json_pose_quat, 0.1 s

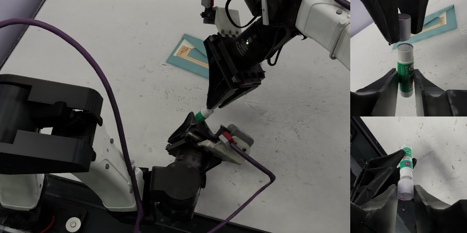R 251 8 166, -18 54 -82, 62 -58 -53, 19. L 227 35 114, 100 -7 0, -6 -85 -52, 19. Camera -120 -10 702, 50 13 -86, 26 -97 0
{"right": {"position": [0.251, 0.008, 0.166], "rotation": [0.301, -0.889, -0.346, -0.014], "gripper": 0.019}, "left": {"position": [0.227, 0.035, 0.114], "rotation": [0.169, -0.672, 0.216, -0.688], "gripper": 0.019}}

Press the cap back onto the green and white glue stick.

{"right": {"position": [0.245, 0.013, 0.151], "rotation": [0.300, -0.892, -0.339, -0.003], "gripper": 0.000}, "left": {"position": [0.227, 0.034, 0.114], "rotation": [0.168, -0.672, 0.215, -0.688], "gripper": 0.000}}
